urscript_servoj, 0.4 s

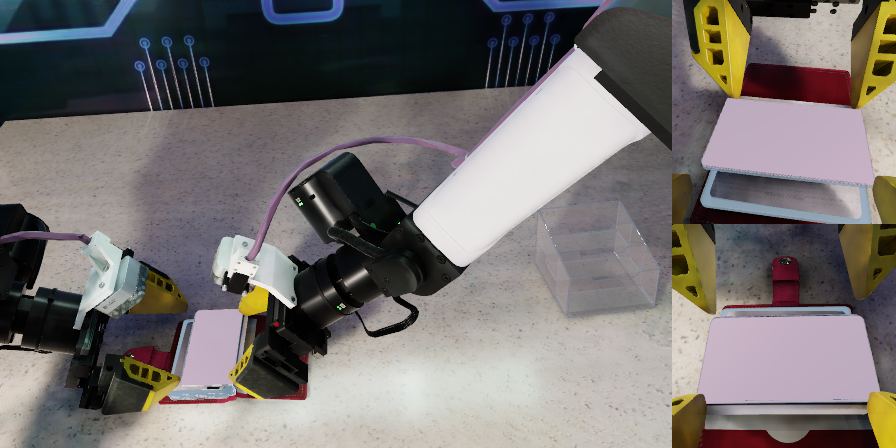R joints 48 111 51 14 -30 -27, 233 82 32, 2 79 -61, 100 -4 -1, 84. L joints 0 99 34 -16 62 81, 238 157 34, 6 -88 -47, -100 -6 0, 94. Camera -125 -4 495, 75 -3 -66, -7 -100 -4
servoj([0.8326, 1.9320, 0.8916, 0.2505, -0.5260, -0.4670]) # right
rq_move(31) # right
servoj([0.0028, 1.7325, 0.5849, -0.2857, 1.0899, 1.4170]) # left
rq_move(4) # left

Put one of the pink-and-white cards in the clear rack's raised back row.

servoj([0.8336, 1.9349, 0.9003, 0.2501, -0.5261, -0.4641]) # right
rq_move(42) # right
servoj([-0.0370, 1.7346, 0.5731, -0.2039, 1.0827, 1.3291]) # left
rq_move(1) # left
